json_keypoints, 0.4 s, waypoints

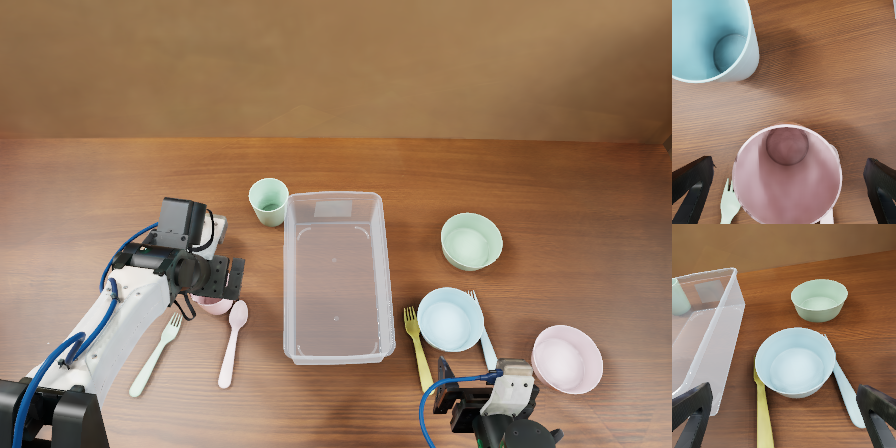R 216 -238 145, 93 5 -37, -1 -99 -16, 96. L 384 188 106, 35 -6 -93, -16 -99 0, 96. Camera 37 -8 933, 48 -2 -88, -1 -100 2
{"right": {"points": [104.9, -243.9, 189.3, 216.7, -180.6, 153.7, 215.6, -295.0, 135.5]}, "left": {"points": [341.1, 195.4, 217.7, 374.5, 131.1, 105.8, 392.9, 245.5, 105.6]}}

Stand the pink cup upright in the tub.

{"left": {"points": [342.1, 196.1, 190.5, 371.1, 132.2, 77.2, 389.6, 246.5, 76.7]}}
